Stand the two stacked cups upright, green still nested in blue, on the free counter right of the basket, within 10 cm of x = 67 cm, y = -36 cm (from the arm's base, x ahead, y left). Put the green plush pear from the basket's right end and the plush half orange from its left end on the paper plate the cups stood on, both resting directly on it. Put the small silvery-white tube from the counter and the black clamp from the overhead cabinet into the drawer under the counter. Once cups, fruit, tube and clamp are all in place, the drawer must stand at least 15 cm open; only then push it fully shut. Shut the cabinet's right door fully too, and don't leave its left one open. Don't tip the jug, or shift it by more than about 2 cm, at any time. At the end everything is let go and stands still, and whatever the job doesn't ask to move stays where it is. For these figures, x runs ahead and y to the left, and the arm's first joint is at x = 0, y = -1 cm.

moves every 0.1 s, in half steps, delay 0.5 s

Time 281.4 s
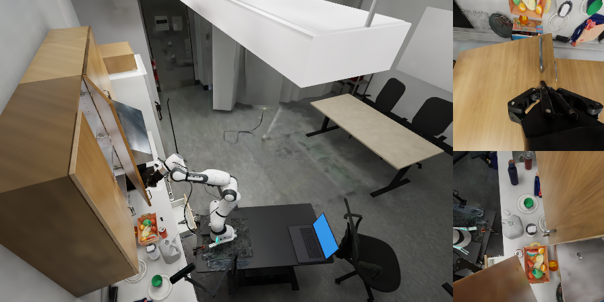C542 R348832517427557464545502411000e506839523

R417496464498508499500
R427496471498508499500
R442494481497508500500
R451494486499508502500
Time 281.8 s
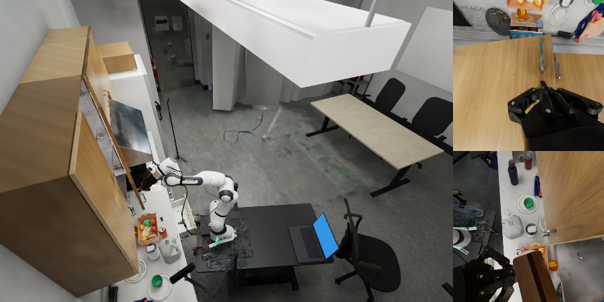C542 R339833509426557466543501410000e499837521

R458494490500506500500
R467494492
R470496492
R471498493500506500500
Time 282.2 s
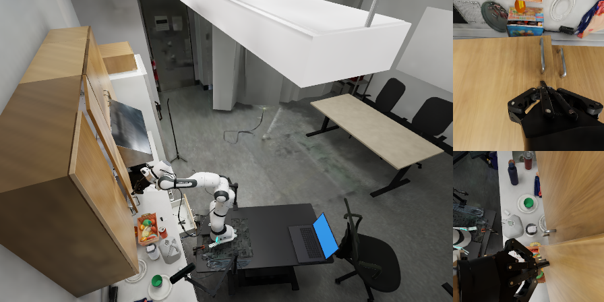C542 R329833504425558466541500409000e490835519

R476498494500506500500
R476498494500506500500
R474498493
R474498493
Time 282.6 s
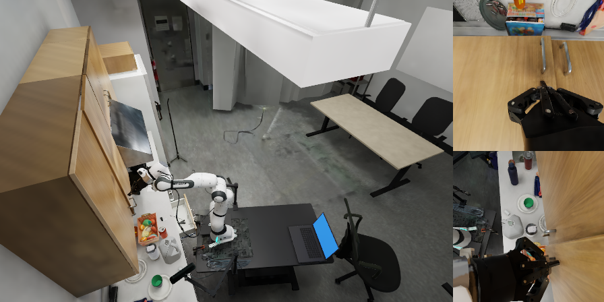C542 R324832502425557467541500409000e486835519

R474498493
R477498496
R481498497
R481498497
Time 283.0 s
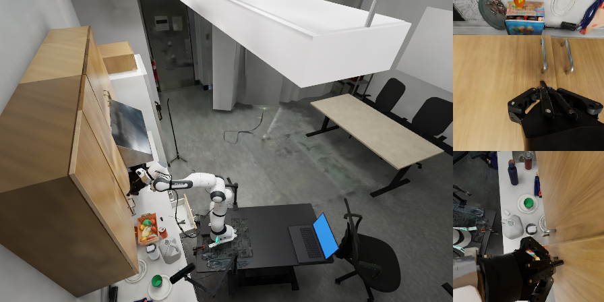C542 R322832501425557467540500409000e484834518

R481498497
R481498497
R481498497
R481498497
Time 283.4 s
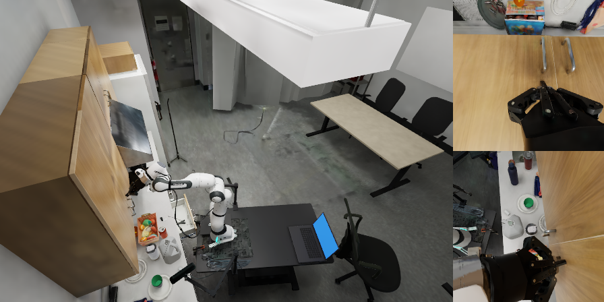C542 R321832500425557467540499408000e482834518

R481498497
R490498499502504501540
R499498504502504501540
R525500514498504499540
R551506524497504497540
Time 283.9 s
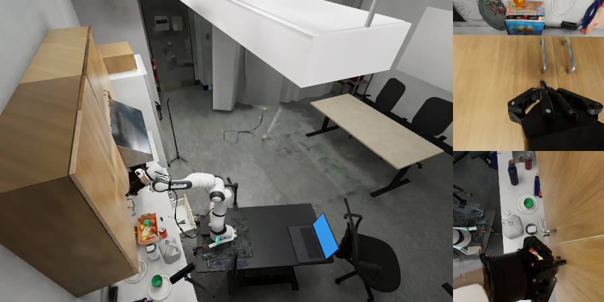C542 R321832500425558467540499408000e482834518

R572526512492506488540
R591548497487506478540
R592570477486508474540
R586582463487508472538
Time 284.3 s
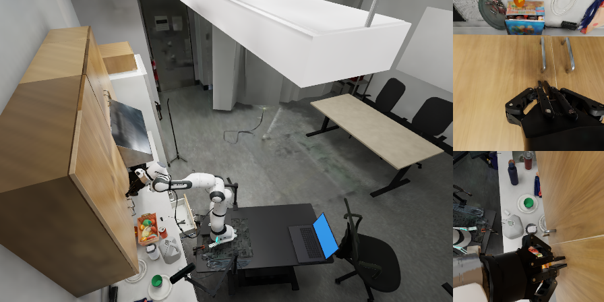C542 R321832500425558467540500408017e483834518

R578590457487508472529
R571594453488508474519
R565594453488508474510
R564594455490510475500
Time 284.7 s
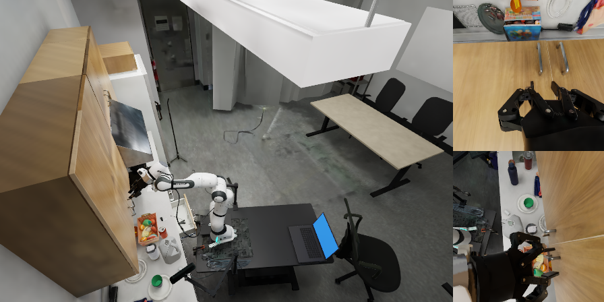C542 R327834501427560466538494408055e487835518

R561592452490510475500
R561590452490510475500
R559588451490510475500
R558588452490510475500
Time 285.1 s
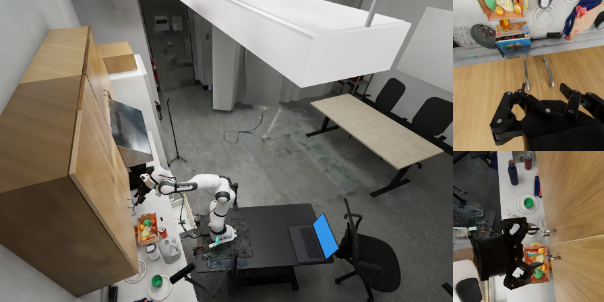C542 R335844493434565463534483408088e493835518

R556586451490510475500
R555586450490508475500
R553586448490508475500
R553586448488510474500
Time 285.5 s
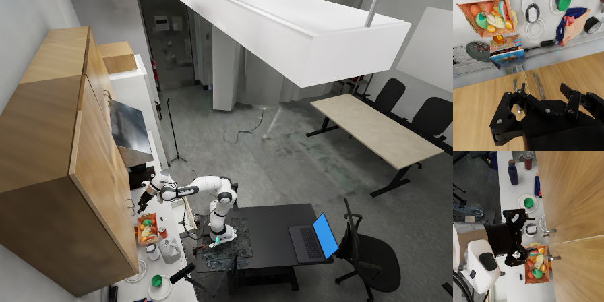C542 R340856484441571462528474408088e495836517

R552584447488510474500
R550584446488510474500
R548584446490510475500
R545584443491510474500
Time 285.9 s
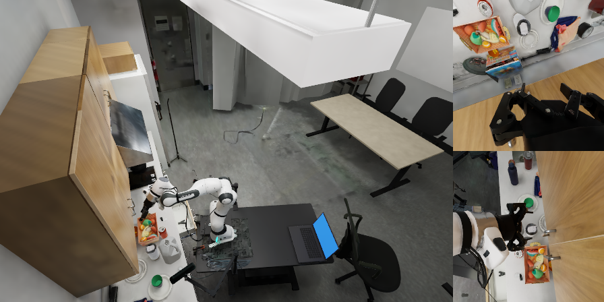C542 R344867476448576461522467408088e496836516

R540586442491510474500
R539586441490510472500
R536586441490510472500
R536584441490510475500
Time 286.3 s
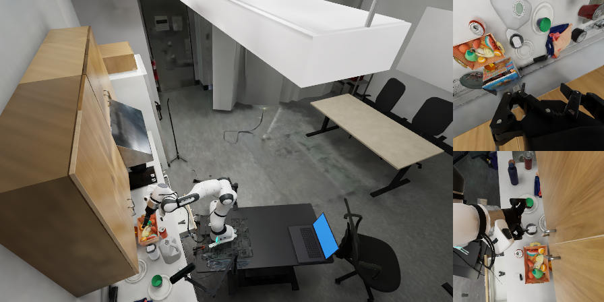C542 R349879467455579459514461409088e496836515

R536584438490510475500
R536584438490510475500
R533584438491512476500
R532584440491512476500
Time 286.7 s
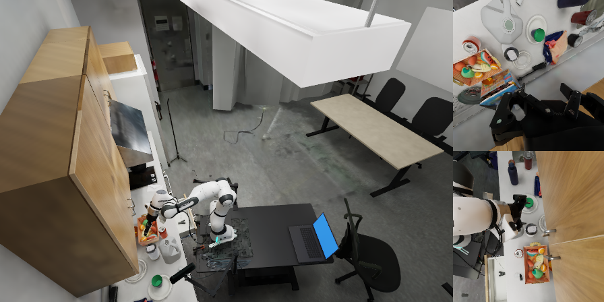C542 R354890459464583458505457410088e495836513

R530584439493512475500
R530584439493512475500
R529584440494512476500
R529584440494512476500
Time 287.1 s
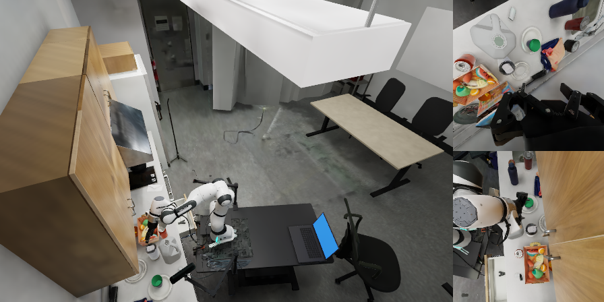C542 R358901450473585456496453412088e490835512

R530586441494512476500
R530586441494512476500
R529586443494512476500
R529586443496512475500
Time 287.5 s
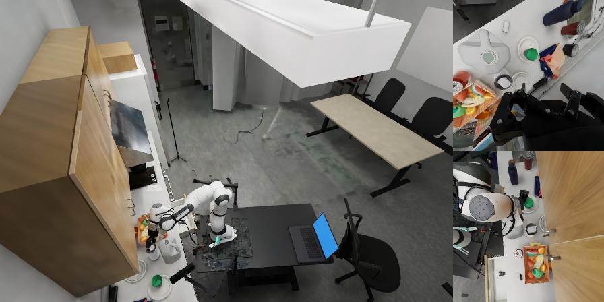C542 R362913440482587454486451414088e484835511

R529586443496512475500
R526586443496512475500
R525584442497512473500
R520584441498512475500
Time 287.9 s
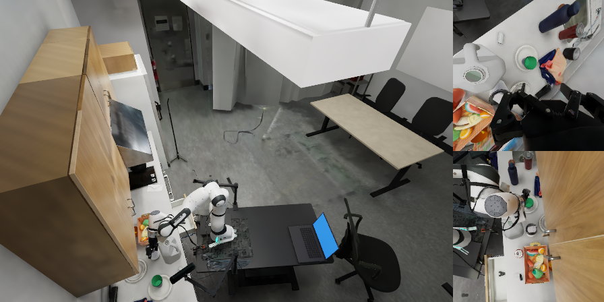C542 R365924432491587452477451416088e477835509

R519584439498512475500
R515588441501510472500
R511590445501510469500
R505592449503510466500
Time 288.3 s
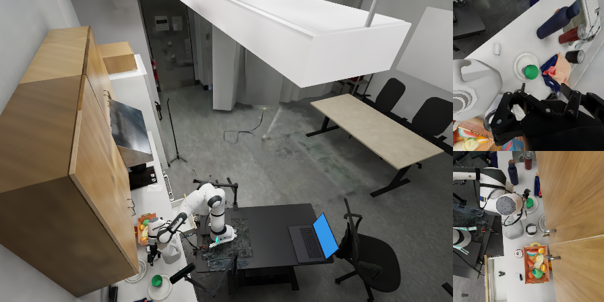C542 R370937424500587451468453418088e468836506

R493594457509508463500
R484594464516504458500
R483568477513502467500
R468556491518500468500
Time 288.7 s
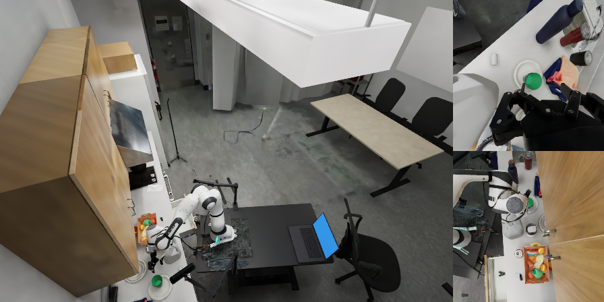C542 R373949417509586451458458419088e457838503

R466546502519500469500
R464538508524498470500
R472530505518498476500
R476524506517498480500
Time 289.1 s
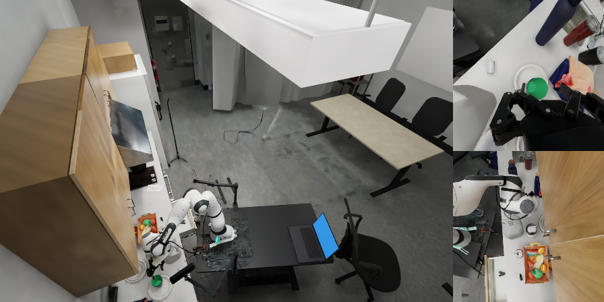C542 R372962411522585452449468420088e443845499

R482520505517498483500
R485514508518496486500
R488512508518496486500
R489510509516496488500
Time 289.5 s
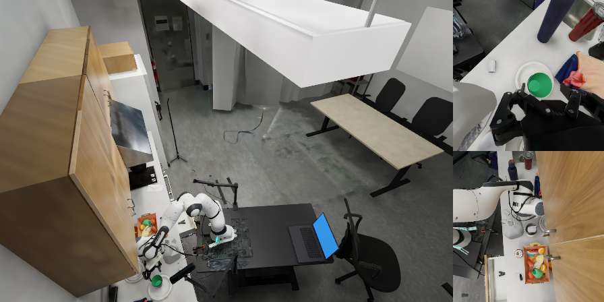C542 R366968411534584458446481418088e431852497

R489510509515496489500
R491512511515498489500
R492510509514498491500
R499508507514498493500
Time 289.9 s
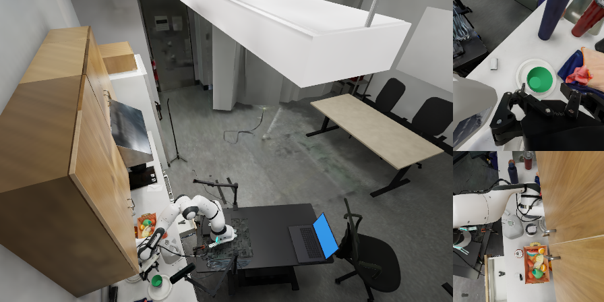C542 R362970412540583462445489417088e425858495

R503506505512498495500
R507504504511498496500
R510502504510498498500
R510502506510498498500
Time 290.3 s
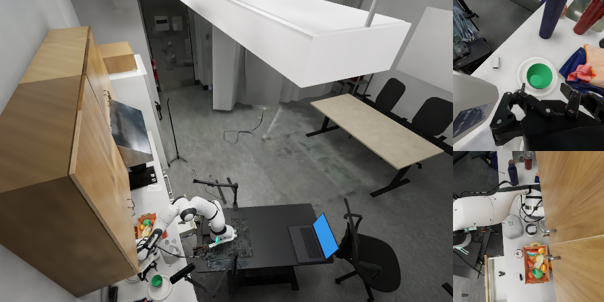C542 R360971413545582465445494417088e421862494

R512502508510498498500
R509502505508498499500
R506500502
R503500503
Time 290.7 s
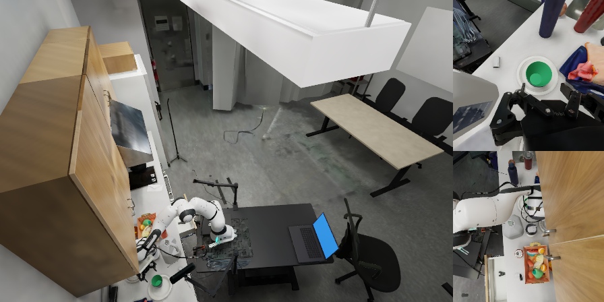C542 R358972413546582466445496416088e420864493

R502498504
R500498506
R500498503
hold
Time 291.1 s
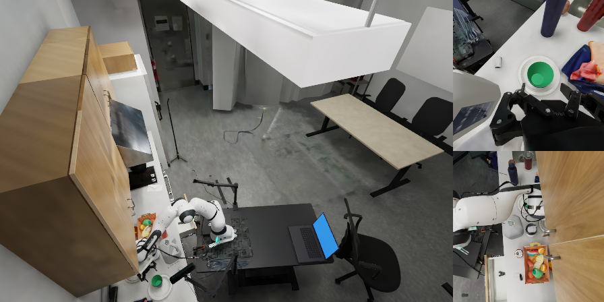C542 R359972413547583469446499416088e420864492

hold
hold
R516520488
R527538478
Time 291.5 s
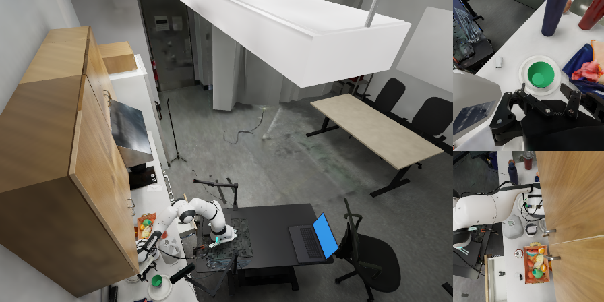C542 R359973414547583470446500416088e420864492

R531542477
R531552474
R525554474
R521550476
R518544479
R514538481
R513532482496504502500
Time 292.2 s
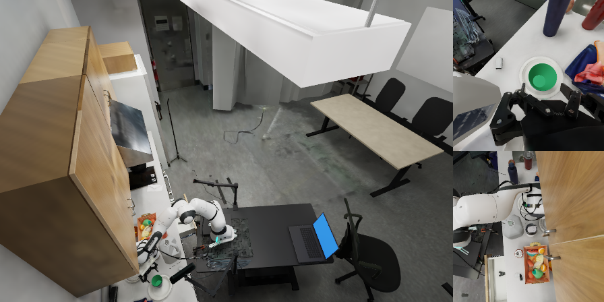C542 R362975412548583472447501415088e420865491

R512528481494504500500
R512528481494504500500
R512528481494504500500
R510526480494504500500
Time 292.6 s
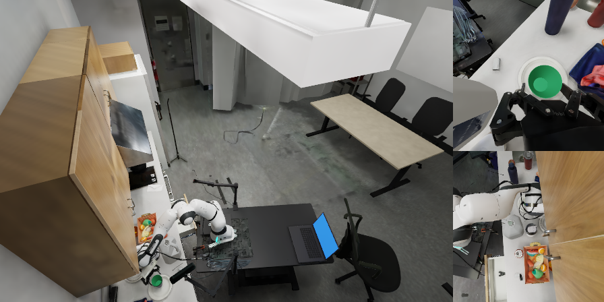C542 R366981411548583473447502415088e420866489

R507522483493504502500
R505516483495504503500
R503512484495504503500
R503510484493504502500
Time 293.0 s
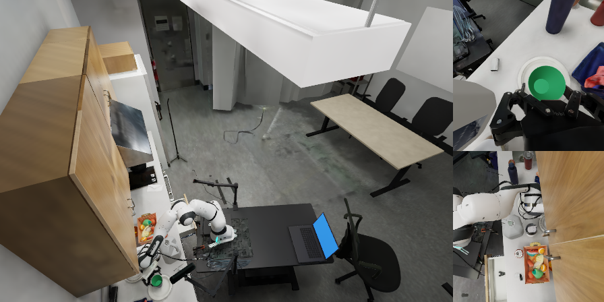C542 R367984410548583473448503415088e420867489

R503510487494504500500
R504508490
R502506494
R501504496
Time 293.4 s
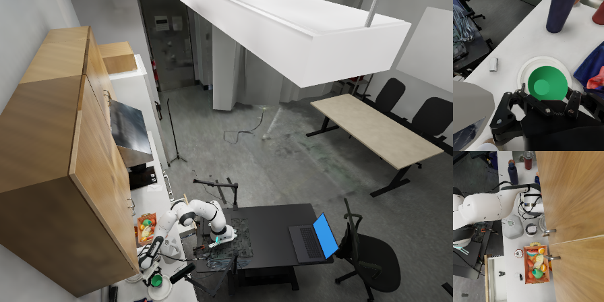C542 R368985409548583473447503415088e419867488

hold
hold
R499498502500500500460
R499498502500500500460
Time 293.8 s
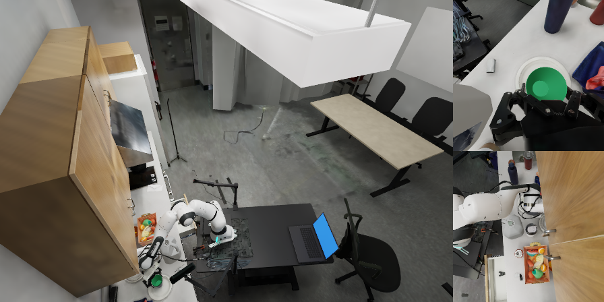C542 R368986408547583471446501416088e419867488

R499498502500500500460
R499498502500500500460
R499498502500500500460
R499498502500500500460
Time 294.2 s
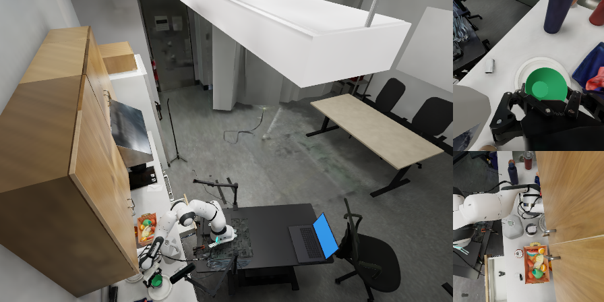C542 R368987407547583470446500416087e419867488

R499470502499508502490
R499442502500514503490
R500442503502514501490
R506452508503510500490
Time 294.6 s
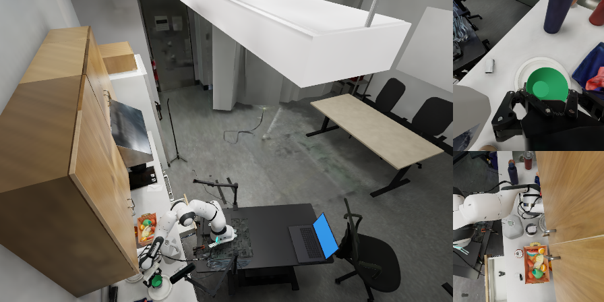C542 R368987407547583470446500416080e419867488

R512470508503508500490
R513484509504506498490
R513490509504504498490
R510492506
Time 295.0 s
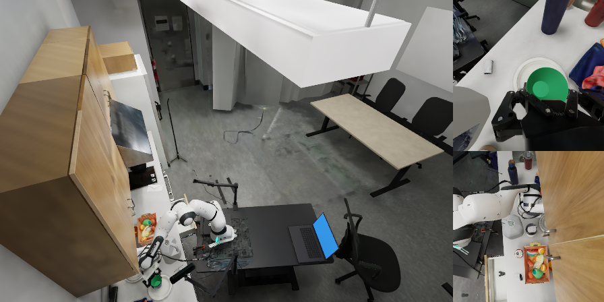C542 R367984407546583468444499417080e420867488

R508490507
R505492504
R503494503
hold
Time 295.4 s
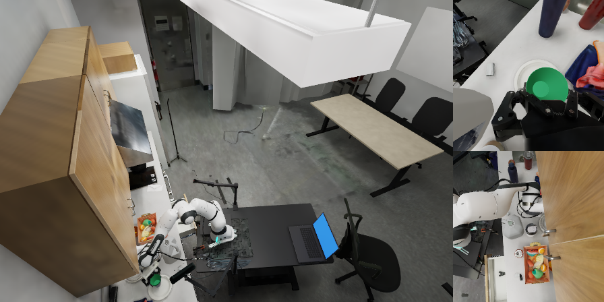C542 R367981407545583467442498419080e422864489

hold
hold
R497504497
R497502497
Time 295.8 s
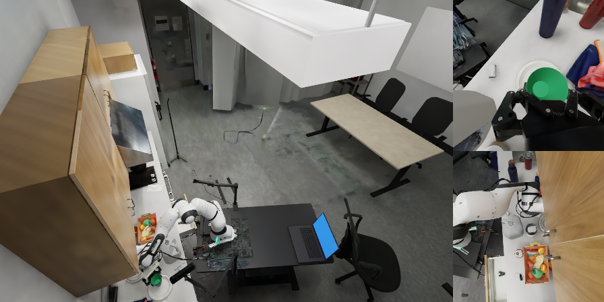C542 R368980407545583467441500419080e423863490

R497502497
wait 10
R499486502499516502490
R500470506499534502490
R508448515499548502490
R522426533500554500490
R536398553500558500490
R544378568501558498490
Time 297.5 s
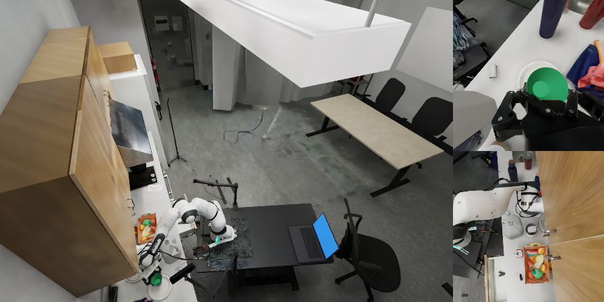C542 R368979408544583467440500420080e424861490

R551362587501556498490
R554354599501554498490
R549394583503538500490
R545396591503536500490
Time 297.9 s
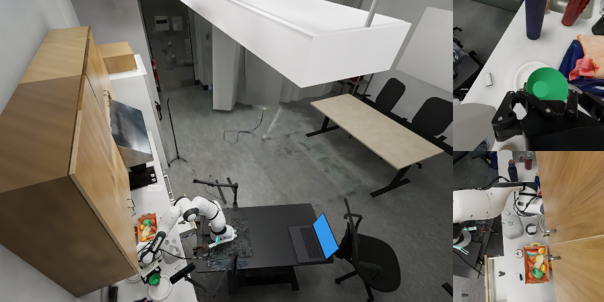C542 R366974406536583457424498435080e428857492

R544396595501536498490
R536386604500536497490
R534378613500536497490
R528378620500534497490
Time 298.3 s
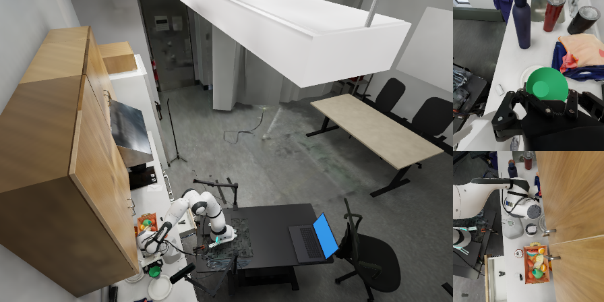C542 R368956414524582448410499456080e444844500

R523384622498534496490
R517406617500530497490
R511428611501524496490
R510446604501520496490
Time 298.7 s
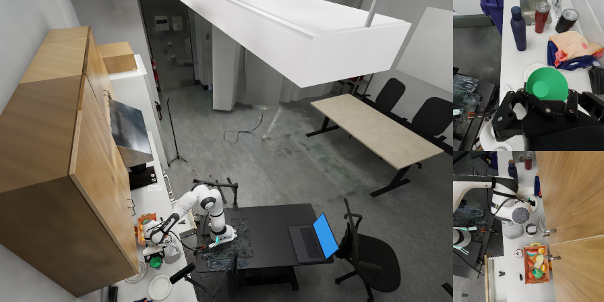C542 R370941425514583446404498472080e460837506

R504462602502518494490
R499470601502518494490
R497474601502518494490
R494480601501516496490
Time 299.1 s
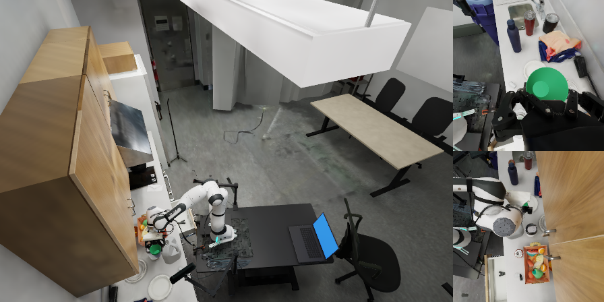C542 R369924441505582443401497488080e475834511

R492486603501514496490
R491490601501514496490
R489496600501512496490
R488500599501510496490
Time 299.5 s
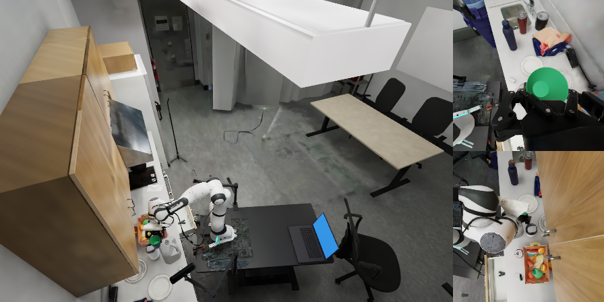C542 R366917455499583443400498498080e481834514

R486502597500508497490
R482506596500508497490
R479512596500506497490
R475518595500504497490
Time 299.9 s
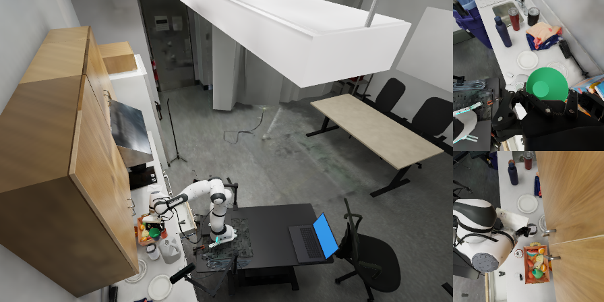C542 R362916469495583444400498507080e482834515

R473522594498504496490
R471526594498504496490
R471528594498504496490
R472528592498502496490
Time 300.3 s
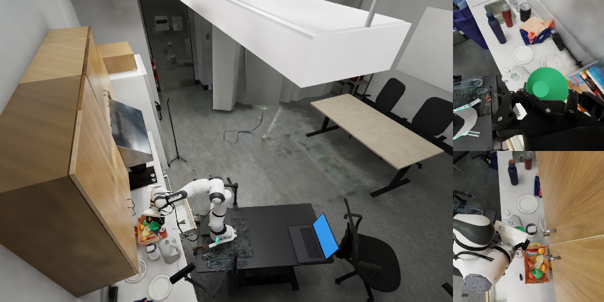C542 R358916483490583445401498515080e482834516

R470530591500502497490
R470530591500502497490
R470532591500502497490
R469532590498502496490
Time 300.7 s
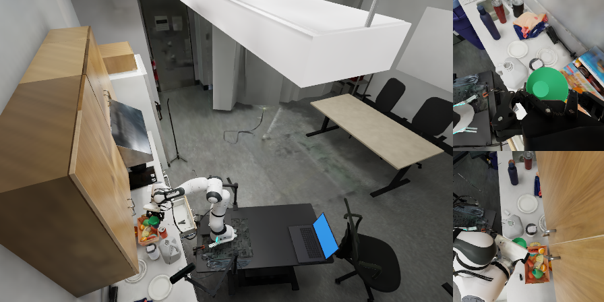C542 R353920497487583446402498520080e478834517

R469534590498502496490
R467534589498502496490
R466534587498502496490
R467534586497502497490
